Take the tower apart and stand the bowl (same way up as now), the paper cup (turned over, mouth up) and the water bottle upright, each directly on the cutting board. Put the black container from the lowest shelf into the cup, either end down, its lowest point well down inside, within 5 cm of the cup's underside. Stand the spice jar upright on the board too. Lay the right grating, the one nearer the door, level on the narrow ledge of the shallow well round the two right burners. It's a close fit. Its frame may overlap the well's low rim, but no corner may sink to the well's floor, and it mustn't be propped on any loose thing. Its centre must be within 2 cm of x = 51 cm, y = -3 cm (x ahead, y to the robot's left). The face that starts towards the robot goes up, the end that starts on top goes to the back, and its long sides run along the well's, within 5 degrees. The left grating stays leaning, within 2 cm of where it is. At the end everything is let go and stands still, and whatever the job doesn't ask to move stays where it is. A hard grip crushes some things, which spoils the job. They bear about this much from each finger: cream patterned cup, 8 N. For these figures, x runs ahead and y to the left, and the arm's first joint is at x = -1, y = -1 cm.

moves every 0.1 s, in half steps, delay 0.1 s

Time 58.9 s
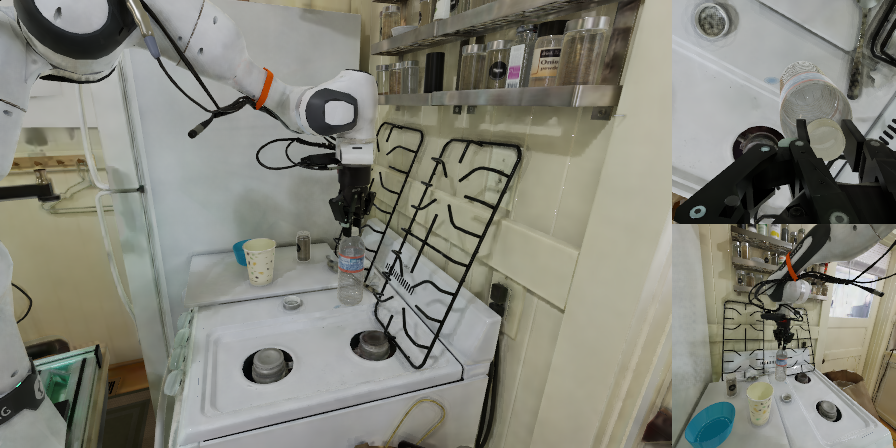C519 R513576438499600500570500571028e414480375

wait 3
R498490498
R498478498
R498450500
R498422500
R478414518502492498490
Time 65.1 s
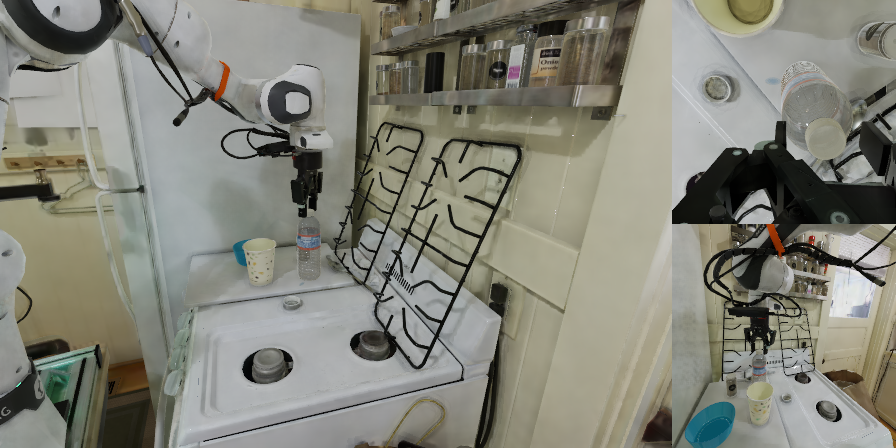C519 R484572462499600500534501594056e405477376

hold
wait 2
R500482500
R500462500
R504418496498498498500
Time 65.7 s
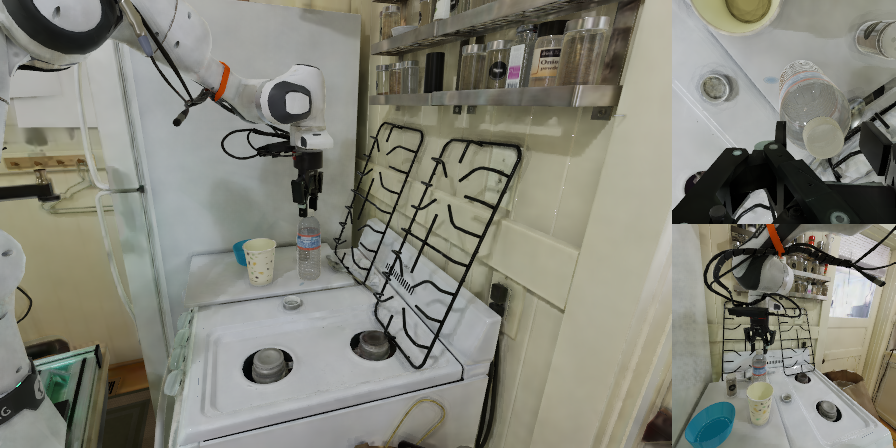C519 R485571463499600500534500594056e405477376

R504378490498496494500
R519346468494486478500
R531332450489478464500
R539330433487472452500
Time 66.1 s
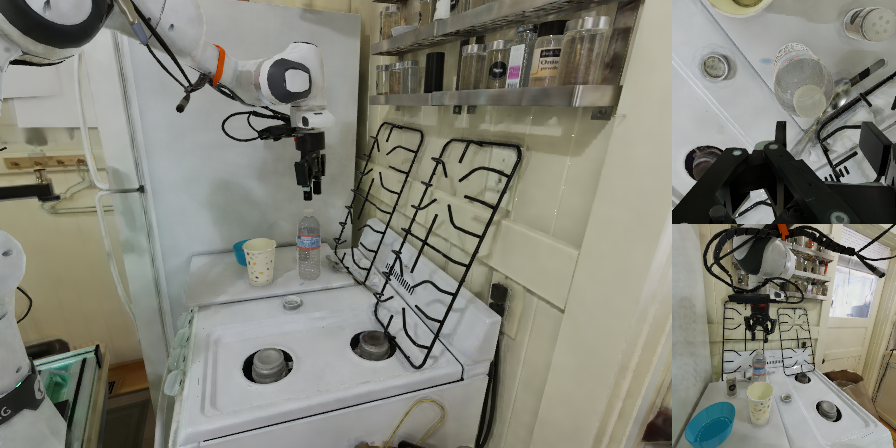C519 R489557462507600500531498595056e404475373

R543336423485468448500
R547346421487466444500
R553356421489464444500
R561364427493464442500
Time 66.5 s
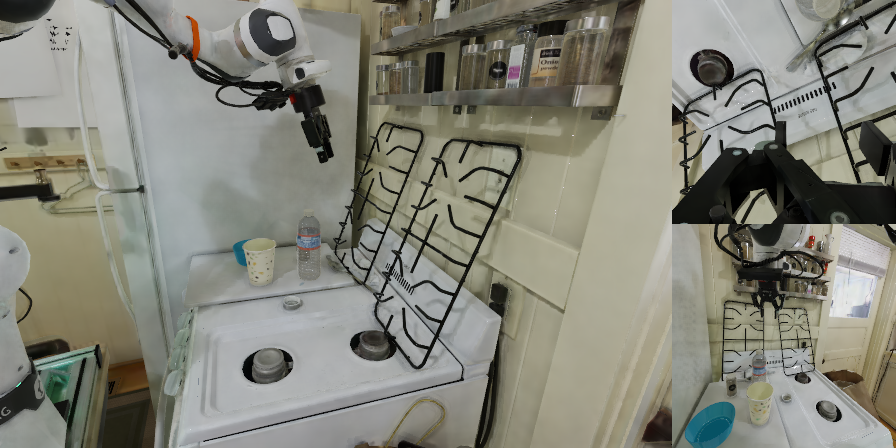C519 R500529452540592497514497599056e398469360

R567368431495462442500
R577372437497462444500
R583374441499462444500
R591376445501464444504
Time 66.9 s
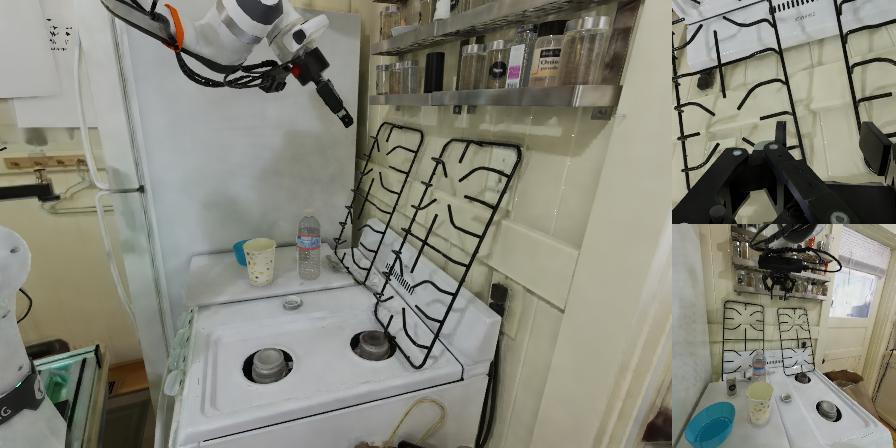C519 R514508444567574505497496600056e395465349

R597378446501464444500
R595382451501466444505
R595384455501466446500
R573408465499472456500
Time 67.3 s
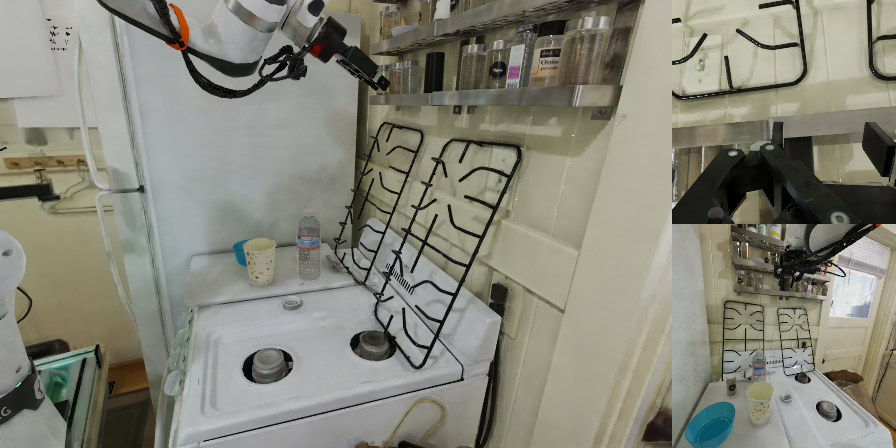C519 R530489437584551520479496598061e395465342

R554430473497480466500
R528460488496488480500
R512480500496492488500
R504490506496496494500
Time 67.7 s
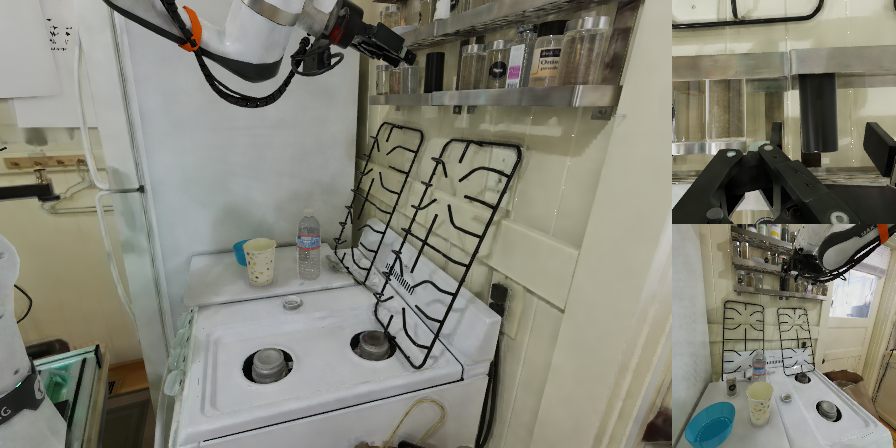C519 R537482433588540527471498596061e396465340

R504492506496498496500
R504494502
R504492502
R504492500
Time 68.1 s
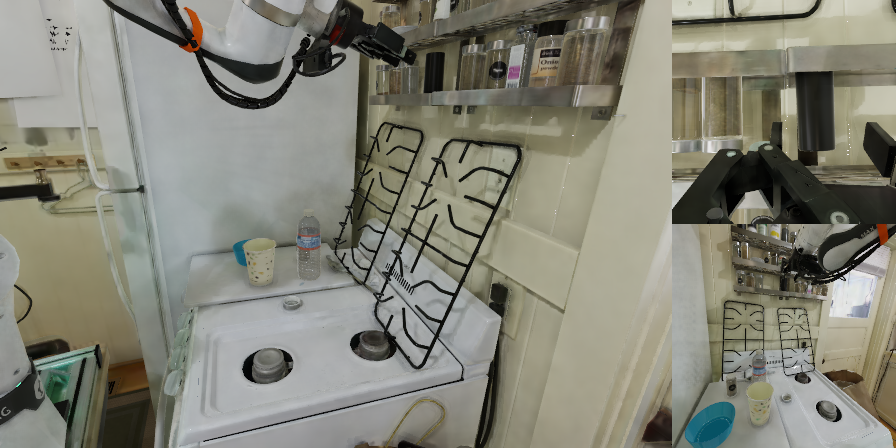C519 R537482434588539527471499596061e396465340

R504492500
R504492500
R504492500
R504494500
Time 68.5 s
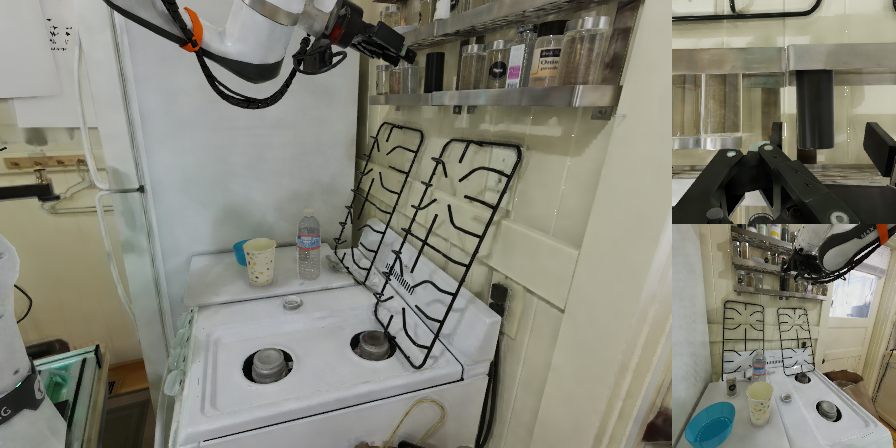C519 R537481434588539527470500595061e396465340

R504498500
hold
hold
hold
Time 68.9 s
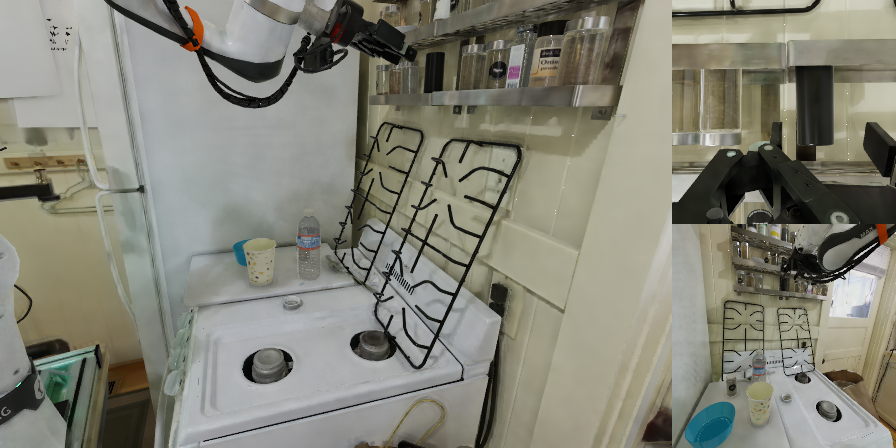C519 R537481434588538527470500595061e396465341

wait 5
R508502504
R518502510502500498500
R538506519502500496500
R556508531504498494500
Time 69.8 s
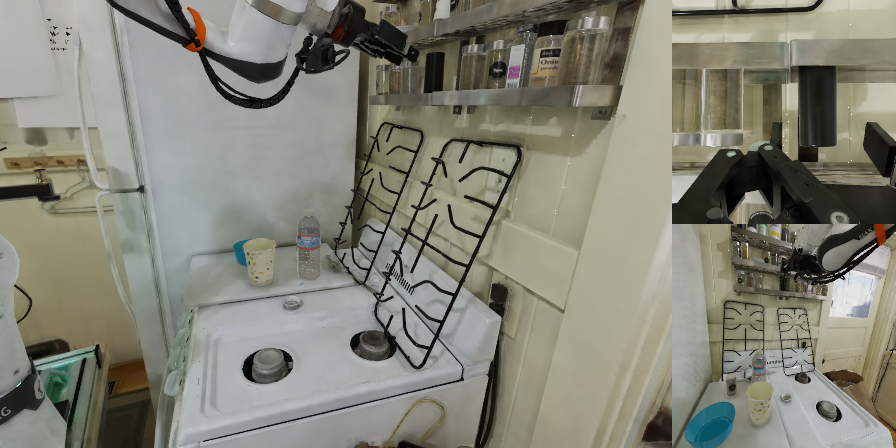C519 R539481434589538527470501596061e397465343

R567508535504500494500
R571506535
R569500533
R562496531
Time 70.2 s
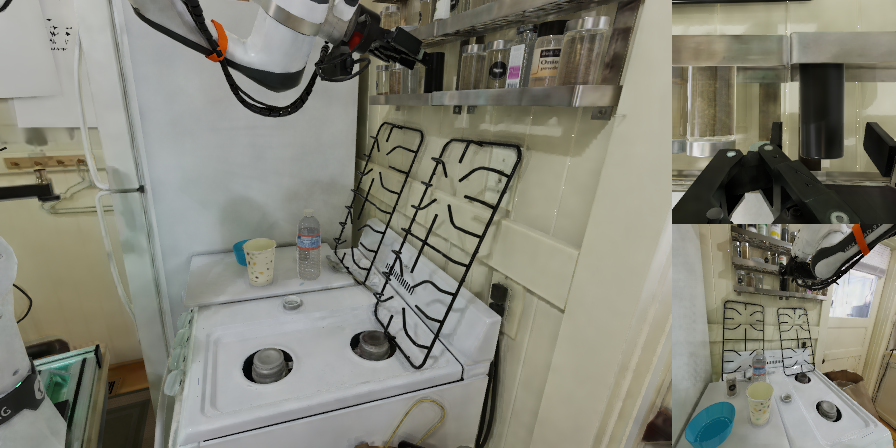C519 R546483437589536527471501596061e401467349

R550494525
R538494519
R524494514
R512494508
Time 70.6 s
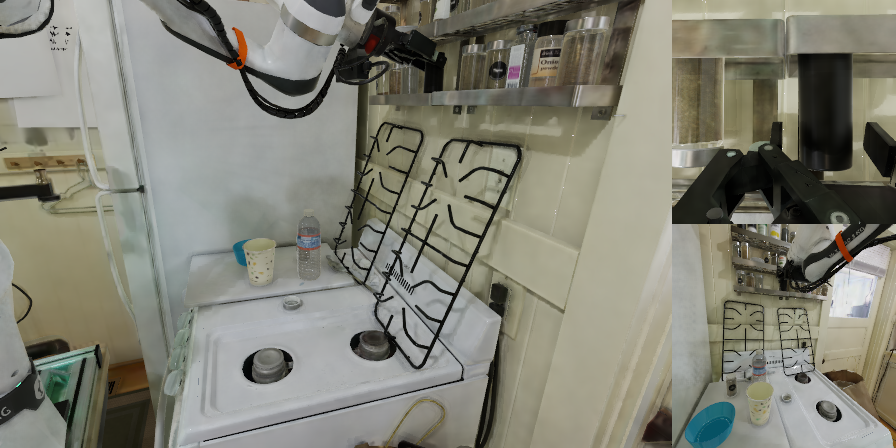C519 R553483440590535527471501596061e405469356

R506494506
R502496504
R502498504502498502460
R500500504502498502460
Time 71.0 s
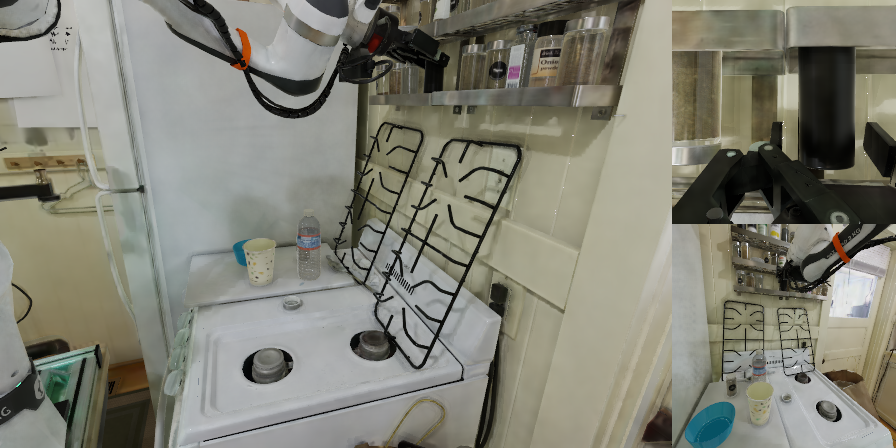C519 R554482441590535527471501596059e406470357

R500500504502498502460
R500500504502498500460
R500500502500500500460
R500500502500500500462
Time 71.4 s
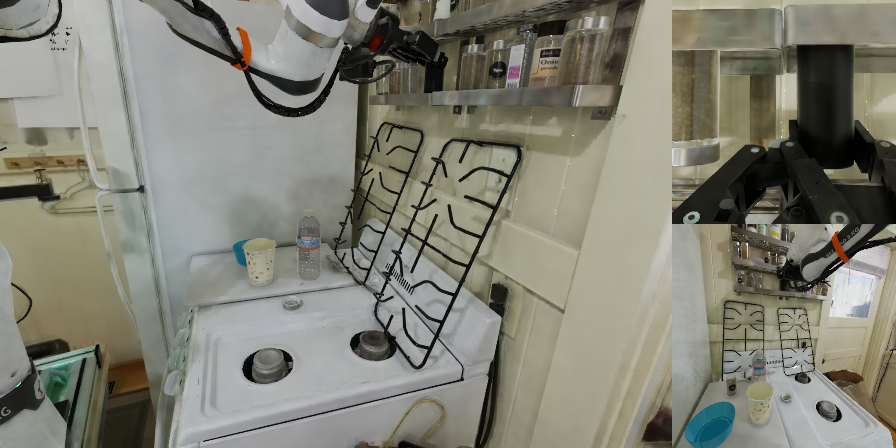C519 R555482441589535528470501595038e406470357

R500500502500500500462
R500500500500500500462
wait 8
R498496500
R498490500
R498476500
R498462500
R496464500
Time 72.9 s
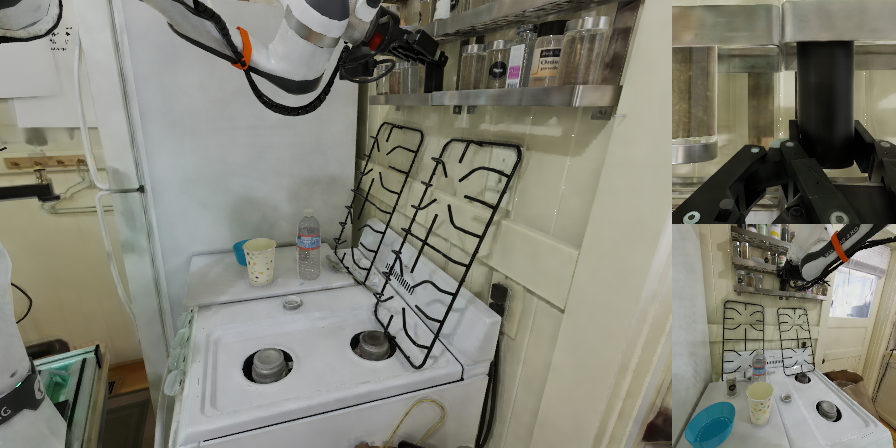C519 R555481441589535528470500595038e407470357

R496472496
R478484490
R464492485
R444496477
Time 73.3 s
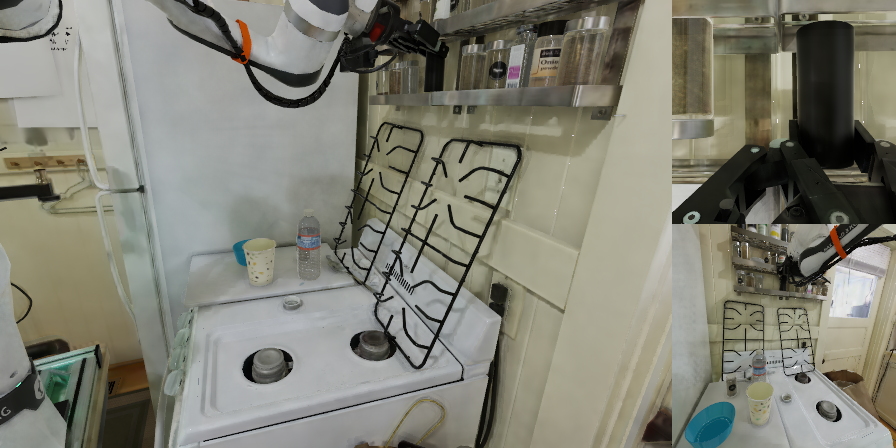C519 R554477442590534529469500595038e406470356

R424498471
R409504463500502506490
R403506460502502506490
R393514460502502506490
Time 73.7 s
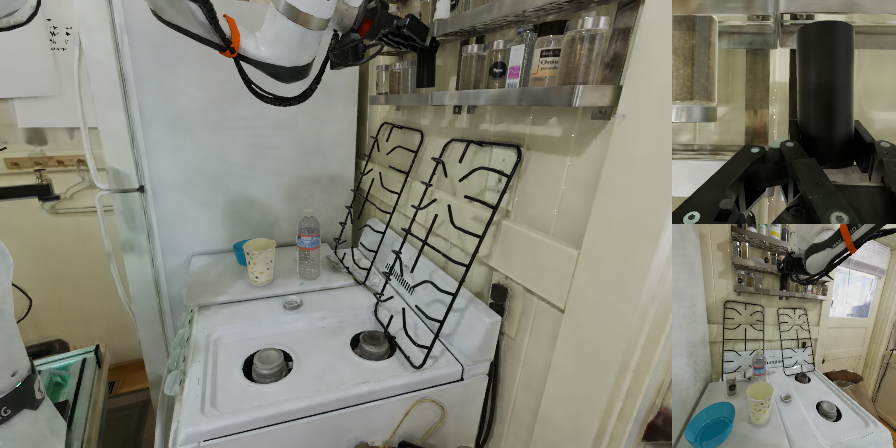C519 R547475440590533528469502595038e402467351

R385518464502502506490
R362538476502502506490
R340558485502502506490
R332584495502506510490
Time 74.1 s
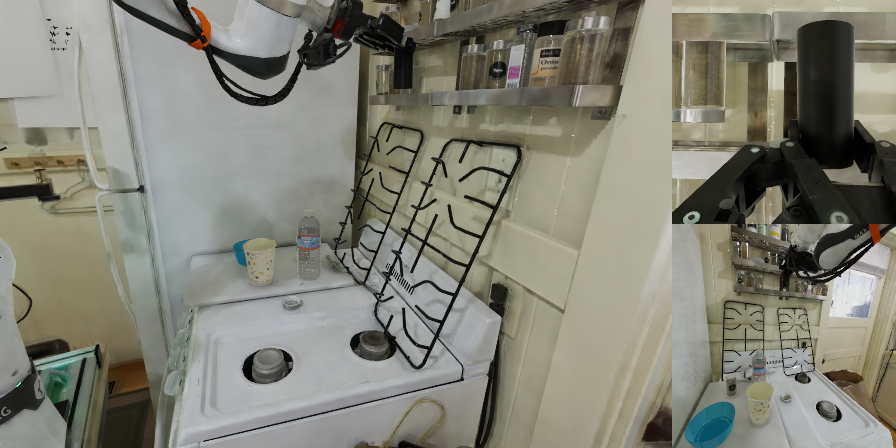C519 R535477439590534528470502595038e396465342

R332600499502508512490
R342614500502512514490
R354622502500516514490
R362626502500518514490
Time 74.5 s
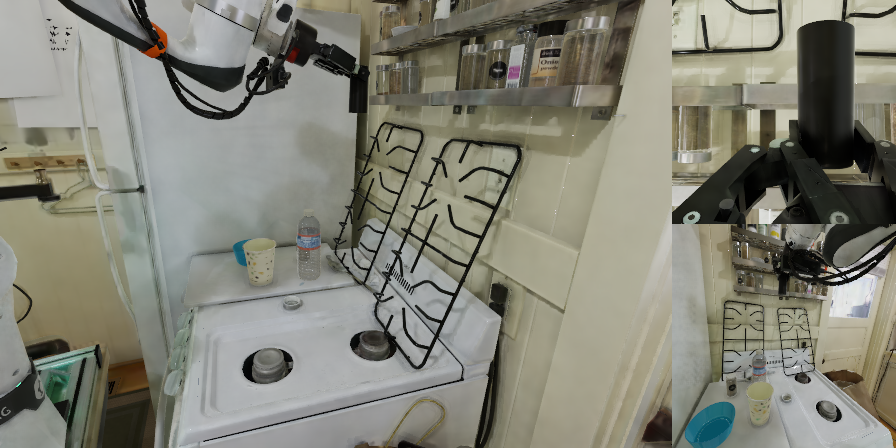C519 R514491443588539525473501596038e388464334

R368624504500518514490
R372620504500520512490
R376618504500520512490
R376616504500520514490
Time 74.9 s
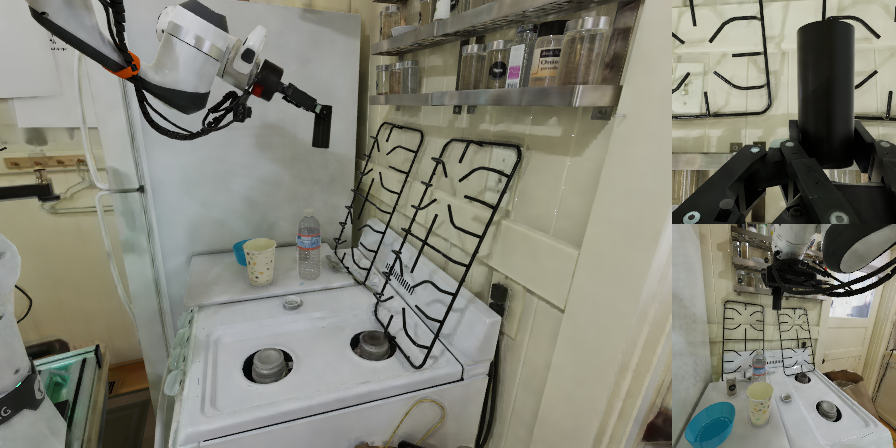C519 R493513448586548516481501598038e385464334

R378618506502520514490
R382618510500520514490
R384620514500522514490
R390620514500522514490
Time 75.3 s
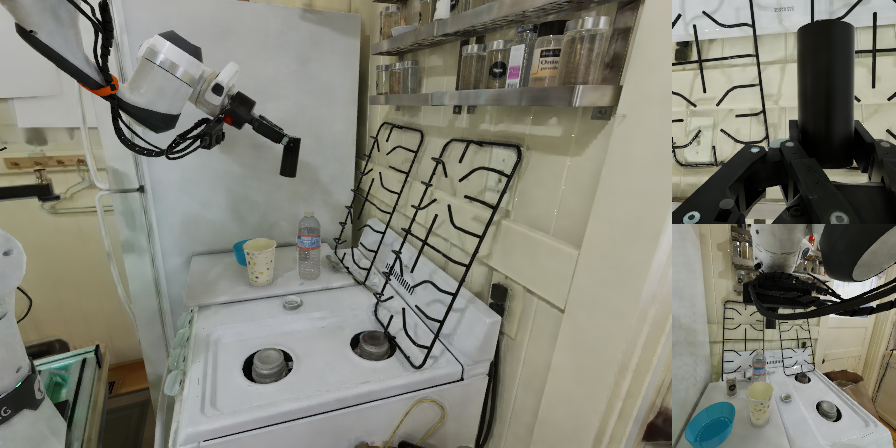C519 R475531452583555509489501599038e384464338

R394620516500522512490
R416620511500518508490
R434620505500516506490
R462618497500512502490
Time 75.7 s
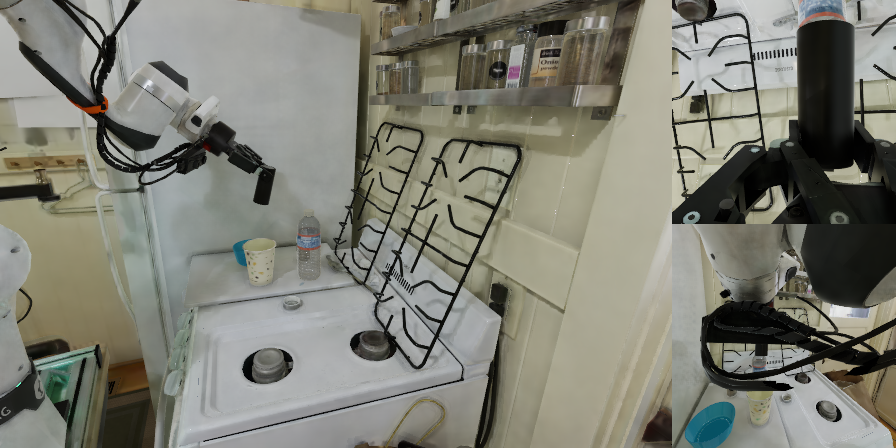C519 R461548456579561503495501600038e385464345

R482616488502510500490
R494588488502506496490
R500562492504502494490
R500530496506500494490
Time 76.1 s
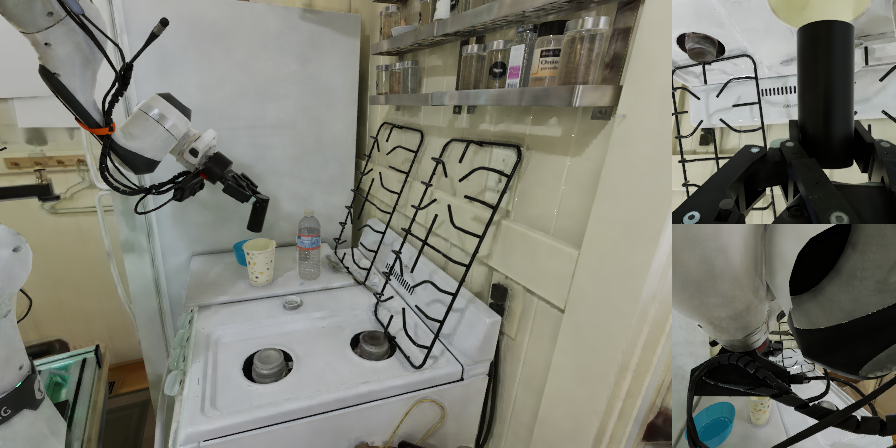C519 R458566456578563498500503600038e387466354

R500508496506500494490
R500494496506500494490
R500488496506498494490
R500488496506498494490
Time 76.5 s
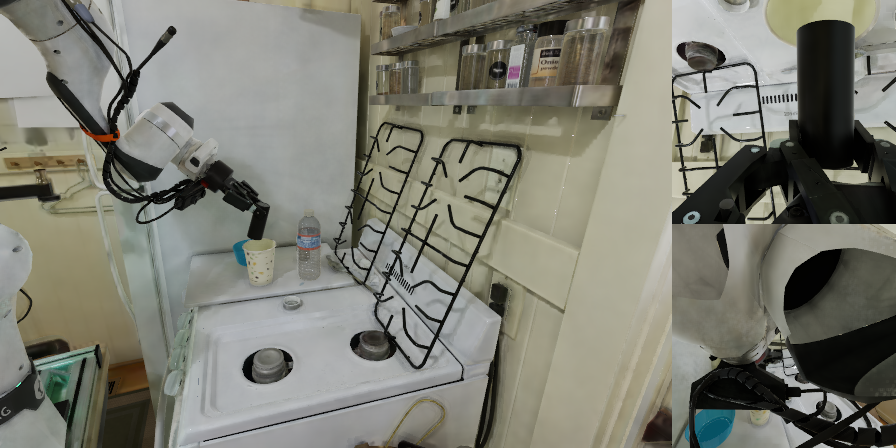C519 R458570456578563498501503600038e388466357

R500488496506498494490
R498490494504498496490
R496492492
R498494490
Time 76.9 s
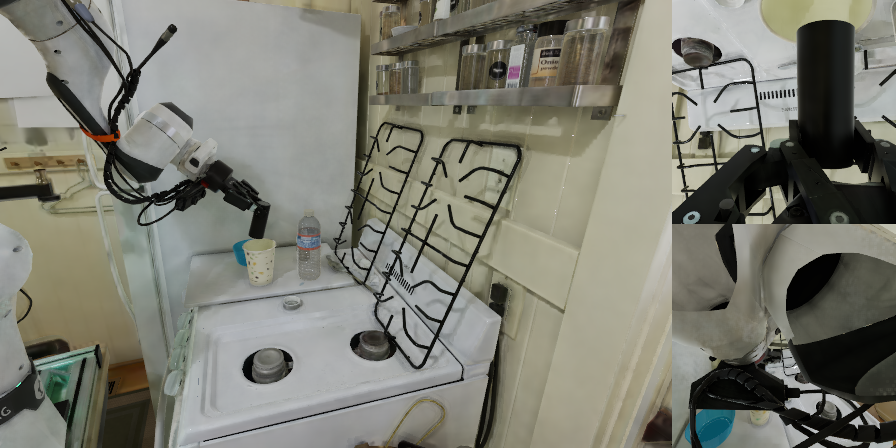C519 R458569456579561499500501600038e387466357

R498494492
R500496494
R500498496
hold
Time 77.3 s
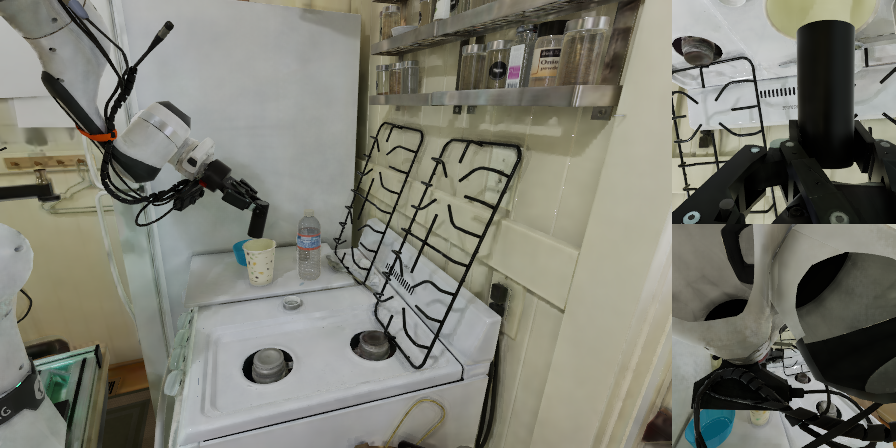C519 R458568455579561500500500600038e387466355

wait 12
R504510502
R508520504
R508546504
R506570502
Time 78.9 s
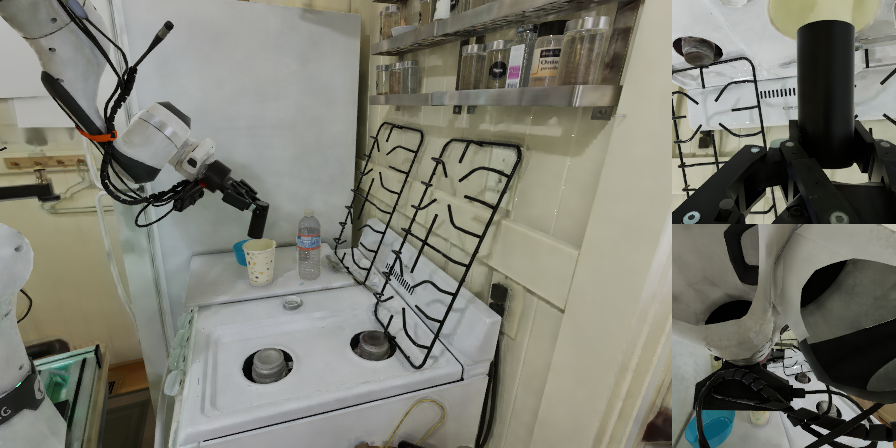C519 R458569455579561500499501600038e387466356

R502590502
R500600500
R498594502
R498586502
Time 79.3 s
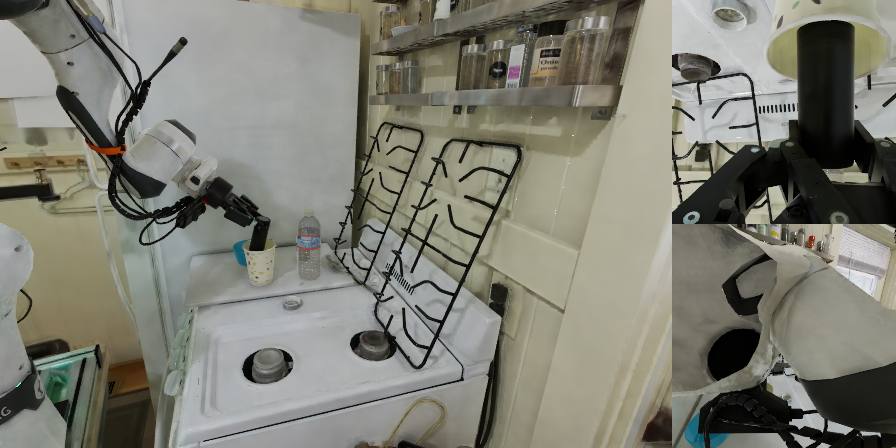C519 R458581455579561500498502600039e389468362

R500568502
R500552504
R502534506
R502522508
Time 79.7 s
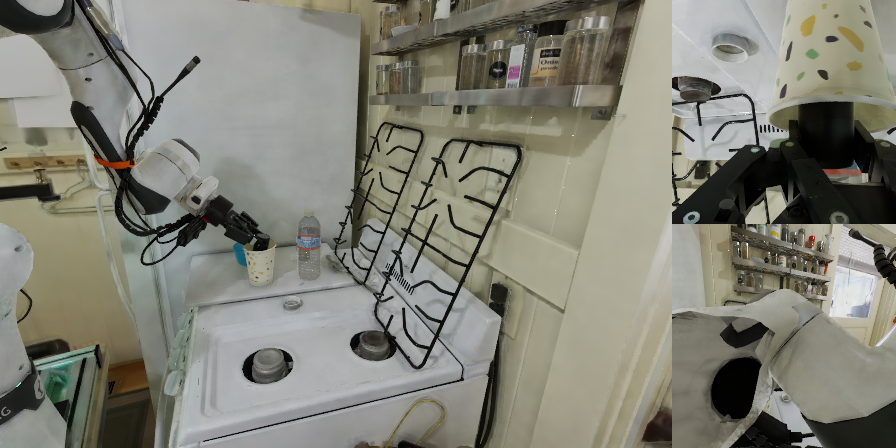C519 R457592454579561499499503600039e391470368

R502512510
R504506510
R504504510
R504502510
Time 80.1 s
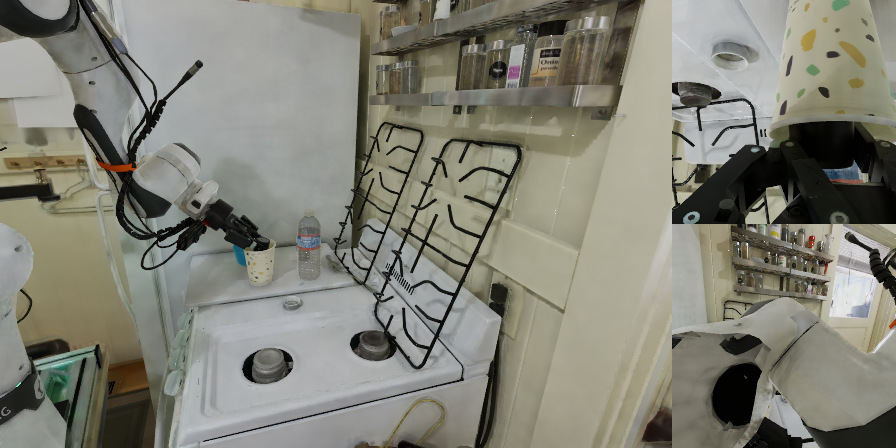C519 R457593454579561500499502600039e391471370

R504502510
R502502510
R502502508
R502504506
R502502504
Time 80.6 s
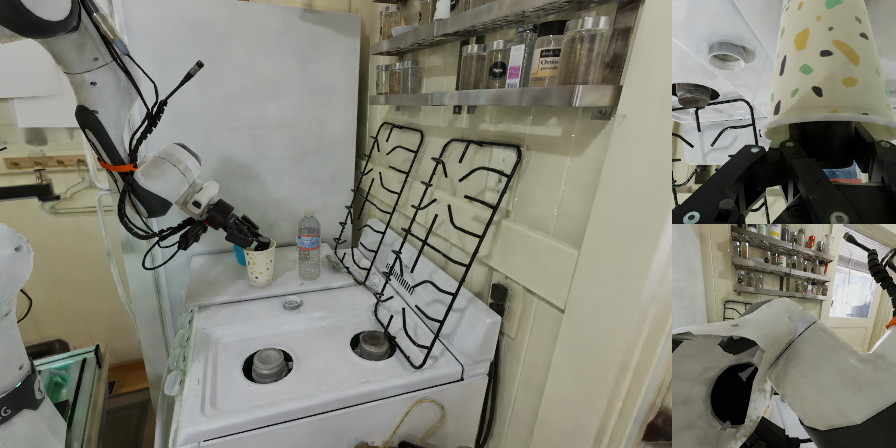C519 R458593455579561500500501600039e391471370

hold
hold
hold
hold
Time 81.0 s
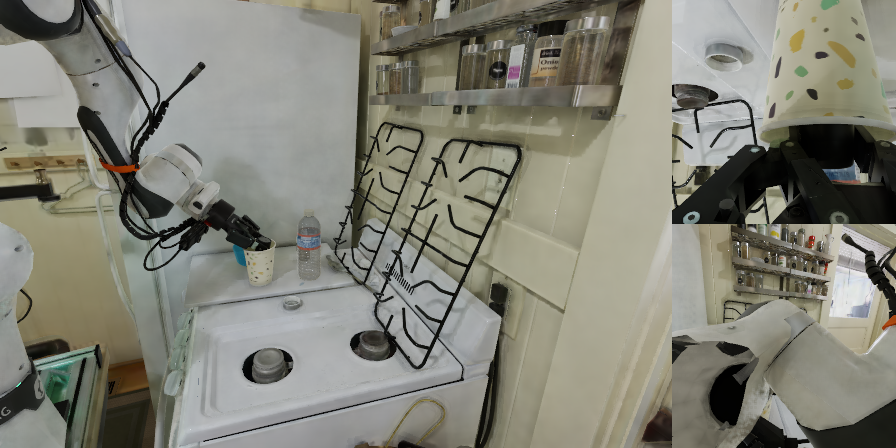C519 R458593455579561500500501600039e392472371

hold
R498498498500500500514
R498498498500500500507
R498498498500500500507
hold
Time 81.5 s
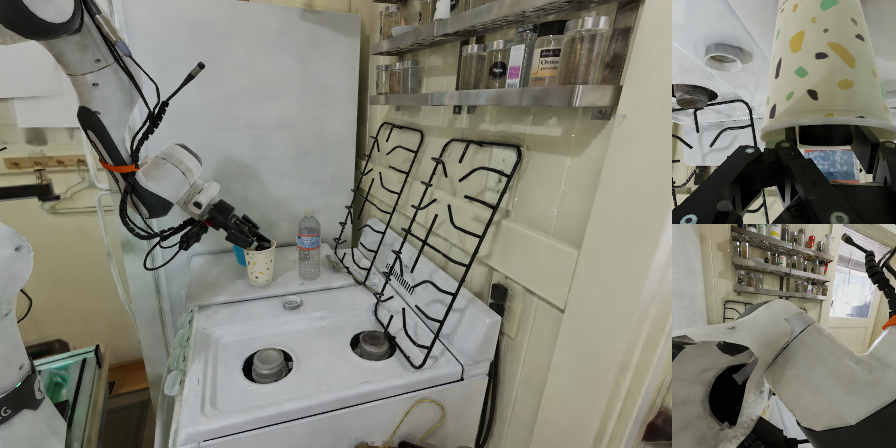C519 R458593455579561500500501600044e392472371

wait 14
R500502496
R500502496
hold
hold
hold
hold
hold
R498484500
R494470500
R486436500
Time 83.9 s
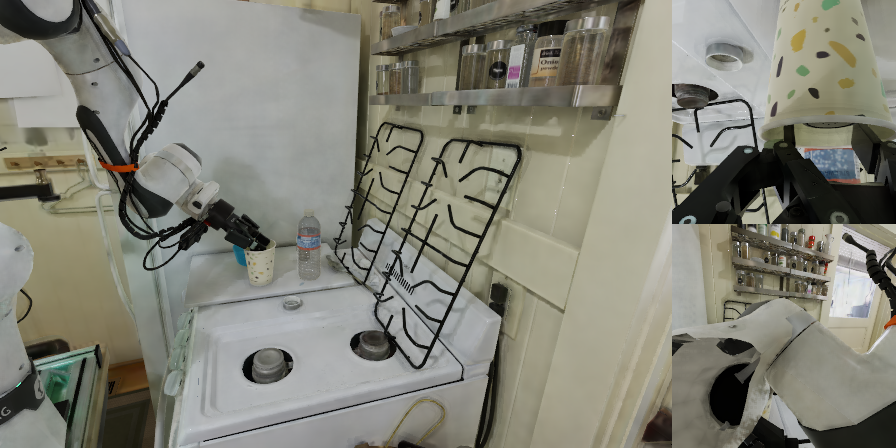C519 R458592455579561500500500600045e391471369

R478410496
R482384484496502506500
R490370474496504510500
R511360452496508518500
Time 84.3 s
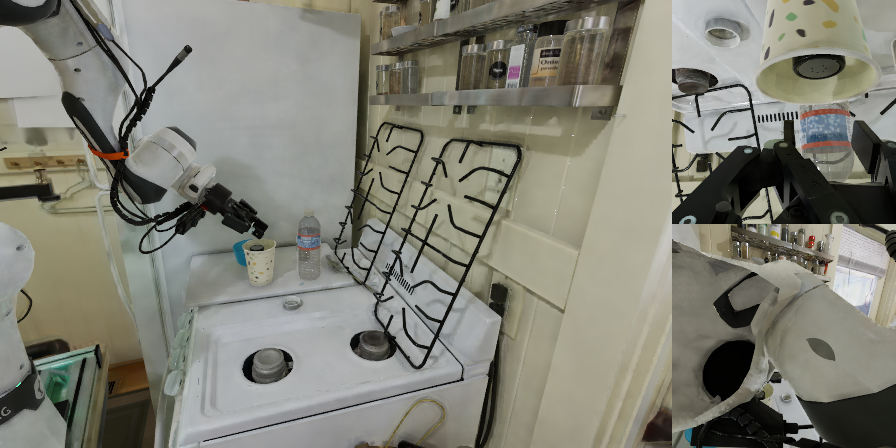C519 R456578456578562500501498600045e389468360

R531356434496510524500
R557370421496508526500
R575386417496504524500
R597420416496496518500
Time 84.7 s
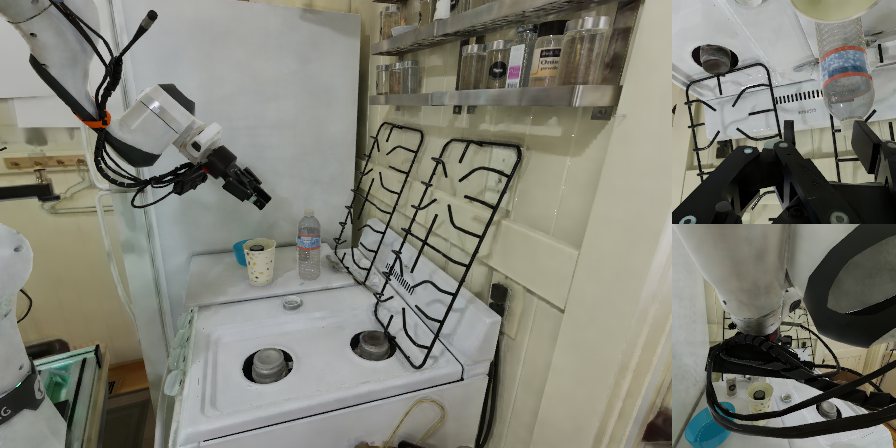C519 R462559448572569497506498600045e386464346

R611450422496490512500
R625482428496482508500
R637498432496478502500
R647502434498476498500
